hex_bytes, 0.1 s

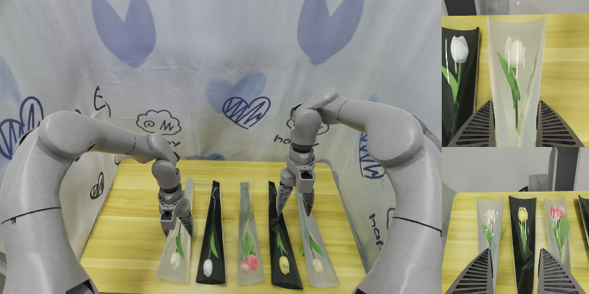R 237 768 474, 2 96 -29, -100 3 3, 86. L -159 897 466, 2 99 -13, -100 2 5, 80. Camera 937, 0 70 72, 100 1 0

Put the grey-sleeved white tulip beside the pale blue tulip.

8008008008008008004647FE7FD81480080080057E
